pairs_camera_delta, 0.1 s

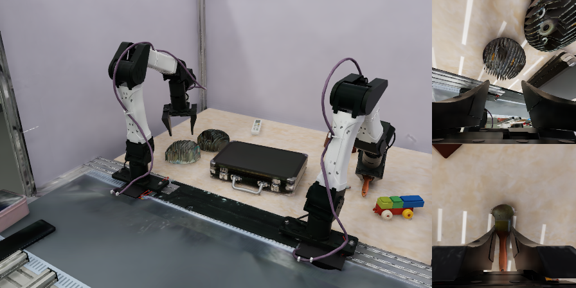R 525 114 1294, 30 34 89, 91 19 -38, 34. L -132 -49 1427, 7 84 55, 100 -7 -2, 76. Camera 670, 0 -91 -42

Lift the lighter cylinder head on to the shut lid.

R: rotation rx=-0.1 ry=+0.0 rz=+0.0 grip=-34 | L: position x=+0 y=+6 z=+4 rotation rx=-1.3 ry=-0.8 rz=+0.4 grip=-1
